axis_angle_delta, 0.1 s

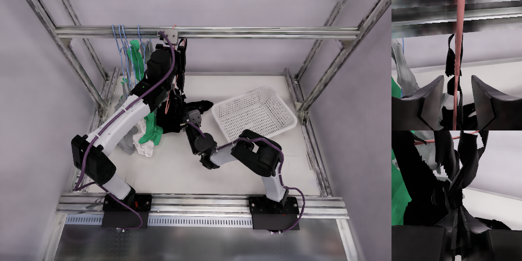R 343 68 219, 90 33 28, 34 -94 2, 4. L 460 98 404, 99 -12 -7, -13 -99 0, 41. Camera -178 4 957, 50 2 -87, 2 -100 -1

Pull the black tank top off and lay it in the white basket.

right position: 0.0 0.0 0.0; rotation: 0.02 -0.51 0.86 0.1; gripper: 0.0
left position: 1.0 0.0 1.3; rotation: -0.13 -0.94 -0.32 3.1; gripper: 4.0
